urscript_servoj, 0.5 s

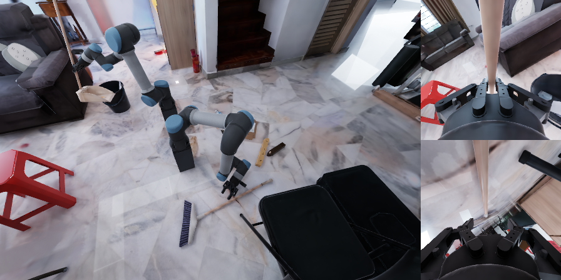R joints -234 -18 110 -169 -154 -34, 201 -675 92, -79 -45 -43, 12 -79 60, 85. L joints -48 -77 111 -177 -59 3, -628 555 628, -84 16 -52, 39 85 -36, 16. Camera -18 -997 1227, 21 59 -78, 93 -36 -2
servoj([-4.0852, -0.3180, 1.9211, -2.9434, -2.6821, -0.5917]) # right
rq_move(1) # right
servoj([-0.8373, -1.3493, 1.9421, -3.0874, -1.0296, 0.0593]) # left
rq_move(206) # left

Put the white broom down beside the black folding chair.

rq_move(0) # right
servoj([-0.8149, -1.3844, 1.9827, -3.0628, -1.0668, 0.0463]) # left
rq_move(255) # left
